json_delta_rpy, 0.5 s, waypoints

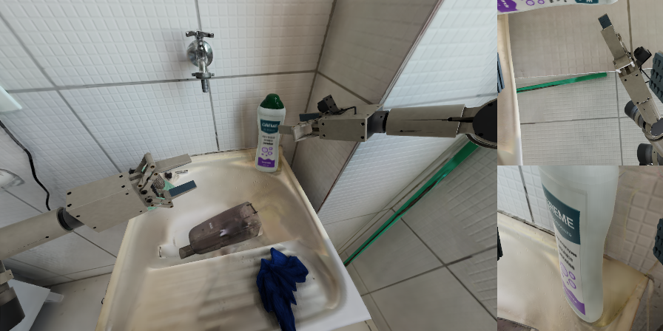R 759 -108 222, 68 61 -41, 67 -74 0, 76. L 618 114 189, 56 -83 -5, -6 -11 99, 76. Base. Camera 376 -2 446, 71 0 -70, 0 -100 0

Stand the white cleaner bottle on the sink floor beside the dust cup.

{"right": {"position": {"x": 50.7, "y": 46.5, "z": -33.3}, "rotation": {"roll": 0.1, "pitch": 0.1, "yaw": -0.1}}, "left": {"position": {"x": 0.0, "y": -0.3, "z": 0.0}}, "base": {"forward": -0.2, "left": 0.1, "turn_left": 0.0}}
